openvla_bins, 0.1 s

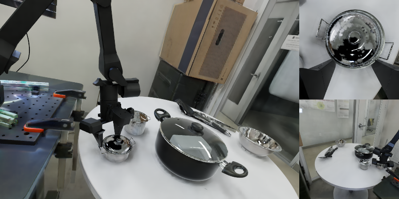R -140 139 557, -4 98 21, -57 15 -81, 68. Camera 391, 27 -89 -36

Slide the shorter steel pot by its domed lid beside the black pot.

129 130 126 125 129 125 202
